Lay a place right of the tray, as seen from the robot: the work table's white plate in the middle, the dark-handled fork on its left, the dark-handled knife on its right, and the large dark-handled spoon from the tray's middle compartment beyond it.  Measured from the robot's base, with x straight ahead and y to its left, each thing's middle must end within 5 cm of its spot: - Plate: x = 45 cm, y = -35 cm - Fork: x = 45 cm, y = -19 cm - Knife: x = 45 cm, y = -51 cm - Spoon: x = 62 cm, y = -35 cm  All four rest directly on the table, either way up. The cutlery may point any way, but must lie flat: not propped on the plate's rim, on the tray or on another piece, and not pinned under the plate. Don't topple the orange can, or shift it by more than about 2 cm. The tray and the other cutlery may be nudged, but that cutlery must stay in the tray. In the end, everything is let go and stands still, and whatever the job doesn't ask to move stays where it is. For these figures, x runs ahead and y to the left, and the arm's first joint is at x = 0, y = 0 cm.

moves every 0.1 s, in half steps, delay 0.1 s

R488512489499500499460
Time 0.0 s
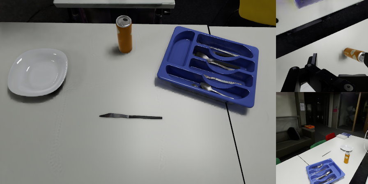C564 R441563416532594511590473465086e472481514

R478526477496502496460
R452554452491504492460
R433576432490504488460
R418596412487506485467
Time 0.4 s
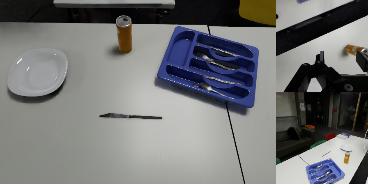C564 R437567412533594507589472464058e471479510

R407608400487506482477
R399610392487506482488
R389612388487506485500
R383614385488504486500
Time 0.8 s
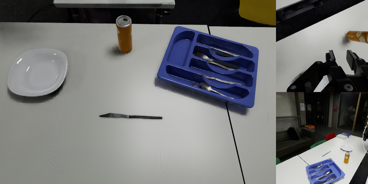C564 R425582400542591497584460464030e464476491

R381616384487504488500
R379618384488504489500
R377620382488502489500
R377622385488502489500
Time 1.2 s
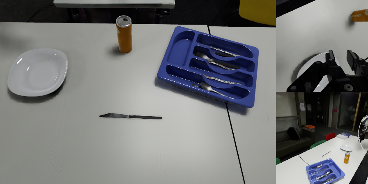C564 R411598384549586487579450463030e457480460

R380620388487502485500
R389614393487500482500
R396606397487500482500
R411590408487500485500
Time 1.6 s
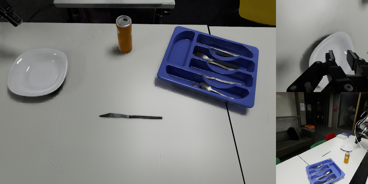C564 R395616370552583480575444464030e448495435

R424574418488500486500
R443550435490498488500
R457530449490498490500
R472512463493498493500
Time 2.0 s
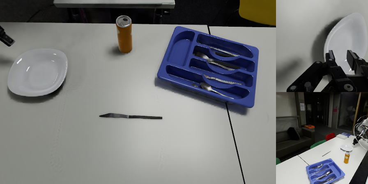C564 R385628360556579476571439466030e437510425

R484500474494498495500
R492492482494498495500
R497488486494500495500
R497490489494500495500
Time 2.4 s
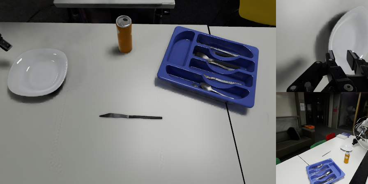C564 R382630358557579475571438467030e434515424

R498490490496500493500
R497492494
R496496496
R497500497
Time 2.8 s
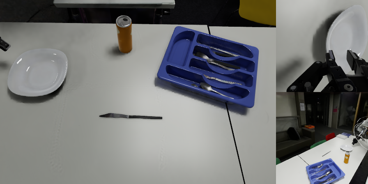C564 R382629357559577474569436468030e433515424

hold
R504502498
hold
hold
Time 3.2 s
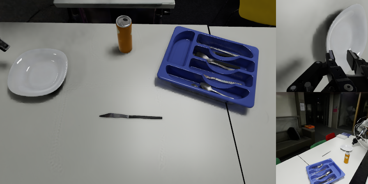C564 R382629356559576473569435468030e432516424

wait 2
R503514503496500493500
R504530501492500485500
R510552501488500475500
R511570500486500468500
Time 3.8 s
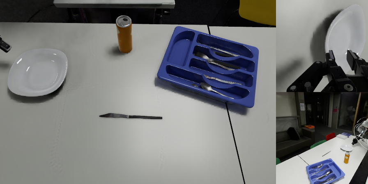C564 R384630356562573472566432470030e431518424

R515572495488500472500
R518566489489500479500
R521548484494498489500
R522530479497498494500
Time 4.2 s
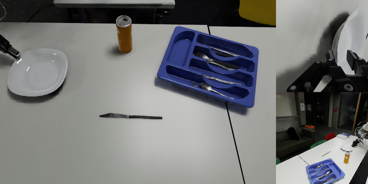C564 R387641357571562467556422474030e424527424

R516512482
R507502487
R500500494501500501470
R497502497501500501470
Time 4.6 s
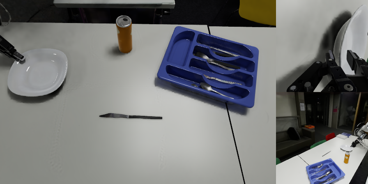C564 R389643354573560467555420475028e423530423

R499504499501500501473
R500504500501502501484
R500504500501502501492
R500504500501502501492
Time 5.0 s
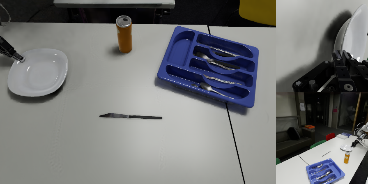C564 R389643354573560467555420475008e423530423

R500504500501502501492
R500504500
R500504500
R500504500
R500504500
R499504501
R499504501
R497504500
R497504500
R497504500
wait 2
R497484500
R499466501
R499434501
R499402504
R494384521500506500493
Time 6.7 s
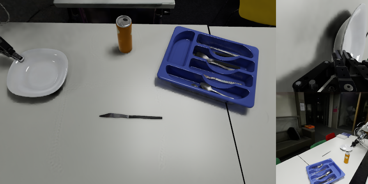C564 R389641353572561467555421474007e424528423

R492376544500510497494
R486394588497526494494
R480416624496538493494
R477442648494548492494
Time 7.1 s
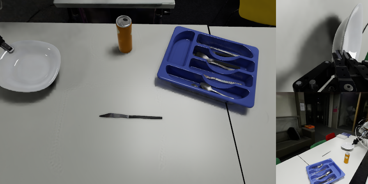C564 R383631359566565462556424467006e427518427

R478456652490554490494
R486468632486550492494
R494476609484542493494
R505496568484528493494
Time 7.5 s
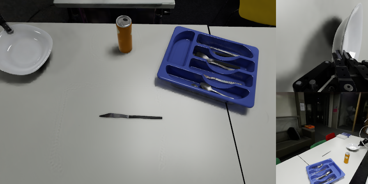C564 R375632382554566448544425451006e427508435

R511512532486518495494
R514516502484508496494
R512518487484500496494
R508516480486498498494
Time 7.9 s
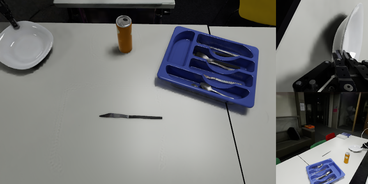C564 R375638391548565440538424447006e426507438

R505520483489496498494
R504526487491496497494
R503532491493494499494
R503526491493494499494
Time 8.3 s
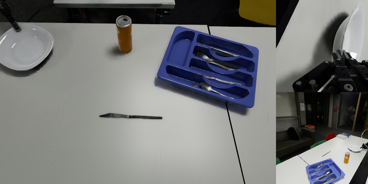C564 R376640390547563438537422449007e424508437

R501520490494494497493
R501516490496494499493
R501512490496494499493
R501510490496494499493
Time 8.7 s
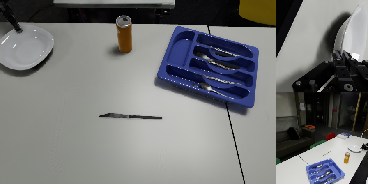C564 R376642390547562438537422449007e424510437

R501510490496494499493
R500508492496494499493
R501506496496494499492
hold
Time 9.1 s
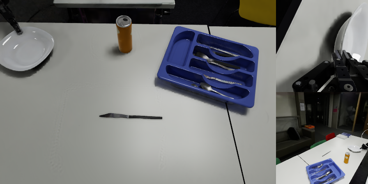C564 R376643389548562438537421451008e423511437

hold
R503496503
R503496503
R503494503
R503496503500498500522
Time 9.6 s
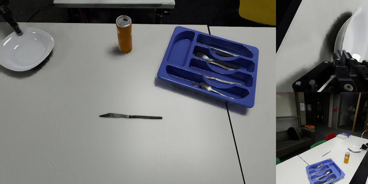C564 R376643389549561437537421452008e422512437

R503496503500498500522
R503496503500498500522
R500492503500498500513
R489476515
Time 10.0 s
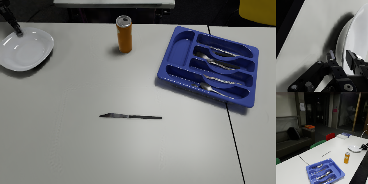C564 R376645389549561438537421452028e421513437

R480462525
R467446541
R461430554
R466408551
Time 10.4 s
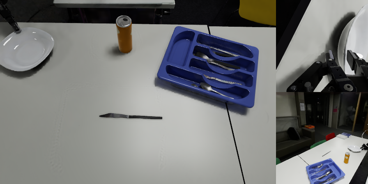C564 R373643392549563439540422452030e421512438

R473390543496504496500
R494372521498504496500
R514362502500506494500
R558382470507510496500
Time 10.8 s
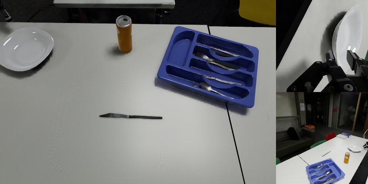C564 R367632398548563439540422452030e422507442

R599408444513514498500
R637446423520518502500
R663472411526522505500
R672484406527524506500
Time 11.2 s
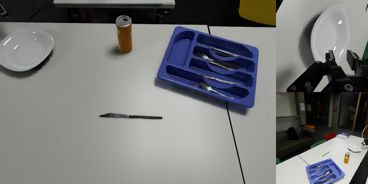C564 R376621389545567441540426445030e433496445

R672486406526528505500
R668486411523530505500
R661486415523532505500
R657488420523532505500
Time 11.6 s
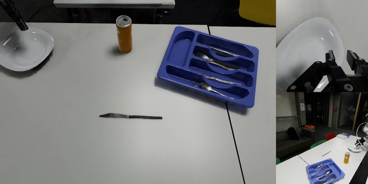C564 R399622372536578449538438432030e450488445

R653490421523530505500
R650492419523530505500
R647494419524530503500
R643498420526530505500
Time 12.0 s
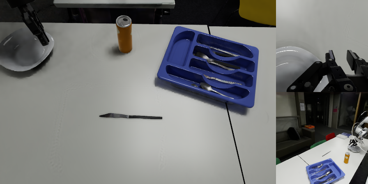C564 R422623356526586456532449420030e461485444

R639500419526528505500
R633502413526528508500
R629510409526528508500
R627516405527528509500
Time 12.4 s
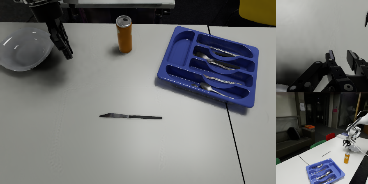C564 R446622342519592465525461411030e471486440

R624522402527530509500
R620522401529530510500
R620524401530528509500
R618522400531528507500
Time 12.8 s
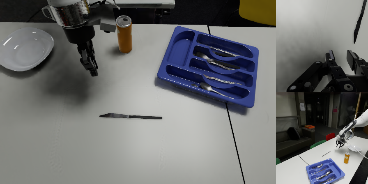C564 R468623327511596475517473405030e483492433

R617520396531528510500
R608518399531526510500
R603518402530526512500
R585516415526522510500
